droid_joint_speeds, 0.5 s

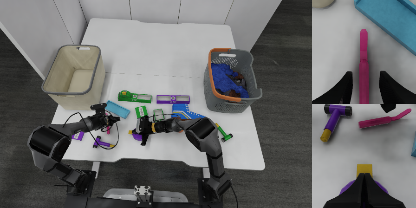R joints 40 124 -59 -73 -37 35, 263 86 42, 2 81 -59, 100 -3 0, 0. L joints -21 94 -36 42 22 -76, 307 247 60, 41 11 -91, 26 -97 0, 33. Camera -98 -29 973, 51 1 -86, 5 -100 2

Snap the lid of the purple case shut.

[0.00, -0.16, -0.01, -0.14, -0.05, 0.20, 1.00, -0.09, 0.02, -0.29, -1.27, 0.33, 0.00, 0.58]
